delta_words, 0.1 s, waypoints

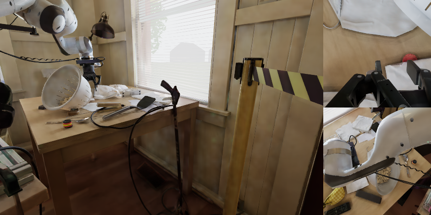R -453 201 1103, 20 90 -38, -93 6 -36, 46. Camera 283, 0 28 96, 100 0 0

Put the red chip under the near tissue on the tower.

R left 37 down 36 near 37 tipnear 8 close 1
